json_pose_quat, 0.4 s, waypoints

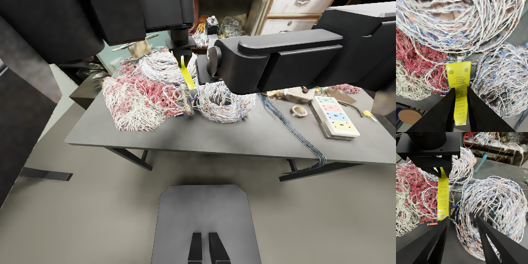R 586 -7 168, 71 20 -67, 27 -96 0, 53. L 709 90 133, 8 6 -100, 35 -94 -2, 20. Base. Camera 219 27 396, 51 1 -86, -1 -100 -1
{"right": {"position": [0.586, -0.007, 0.168], "rotation": [0.056, -0.907, -0.122, -0.400], "gripper": 0.053}, "left": {"position": [0.709, 0.090, 0.133], "rotation": [0.021, -0.983, -0.175, -0.045], "gripper": 0.020}, "base": [0.000, 0.000, 0.000]}

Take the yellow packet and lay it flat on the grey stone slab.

{"right": {"position": [0.594, 0.024, 0.164], "rotation": [0.068, -0.893, -0.143, -0.421], "gripper": 0.054}, "left": {"rotation": [0.020, -0.983, -0.175, -0.044], "gripper": 0.014}}
